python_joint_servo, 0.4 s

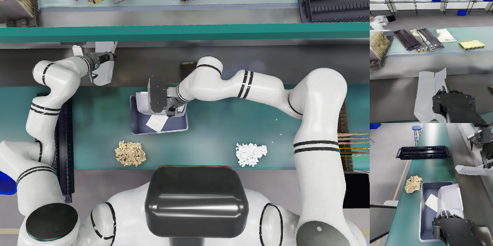R joints 79 96 -137 -77 -93 -64 157, 302 81 128, -1 39 -92, 100 7 2, 9. L joints -31 -88 95 84 140 70 -201, 509 306 131, 58 -3 -81, -4 -100 0, 9. Camera 155 -5 822, 12 2 -99, 0 -100 -2
right.servo_j([1.386, 1.670, -2.385, -1.352, -1.625, -1.122, 2.741])
right.gripper.move(0.009)
left.servo_j([-0.546, -1.531, 1.657, 1.462, 2.442, 1.218, -3.502])
left.gripper.move(0.009)

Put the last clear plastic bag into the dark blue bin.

right.servo_j([1.306, 1.668, -2.403, -1.363, -1.657, -1.099, 2.703])
right.gripper.move(0.000)
left.servo_j([-0.546, -1.524, 1.652, 1.483, 2.441, 1.234, -3.517])
left.gripper.move(0.000)
